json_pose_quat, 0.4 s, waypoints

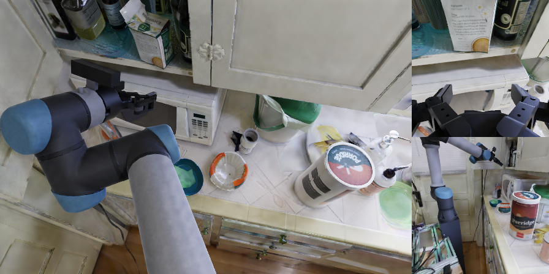R 580 57 376, 61 -53 -59, -63 -77 5, 85. Camera 145 3 883, 46 -13 -88, -26 -97 0
{"arm": {"position": [0.580, 0.057, 0.376], "rotation": [0.174, 0.843, -0.288, 0.420], "gripper": 0.085}}

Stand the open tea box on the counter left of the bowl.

{"arm": {"position": [0.647, 0.034, 0.441], "rotation": [0.164, 0.826, -0.321, 0.432]}}
